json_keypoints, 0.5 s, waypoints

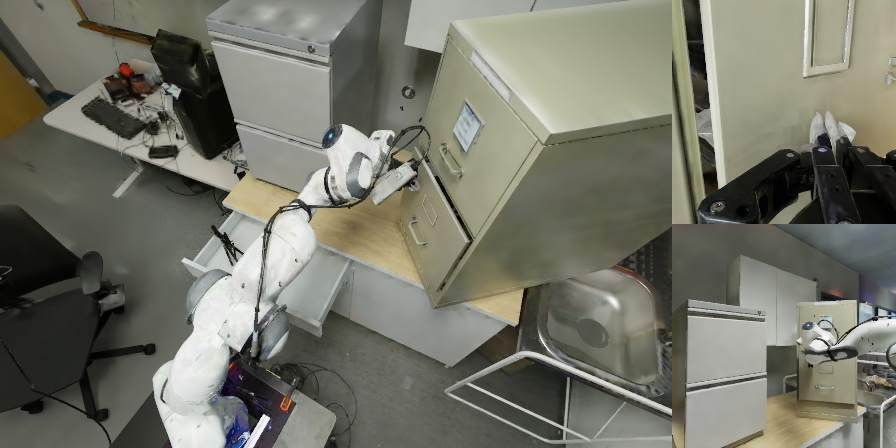R 805 -225 354, 51 -53 -68, -46 50 -74, 0. Camera 102 -346 1116, 49 28 -82, 50 -87 0
{"arm": {"points": [744.0, -160.6, 435.2, 809.5, -229.6, 361.4, 800.3, -219.7, 346.7]}}

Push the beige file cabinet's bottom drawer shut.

{"arm": {"points": [762.8, -175.8, 428.5, 828.5, -245.5, 355.4, 819.3, -235.6, 340.5]}}
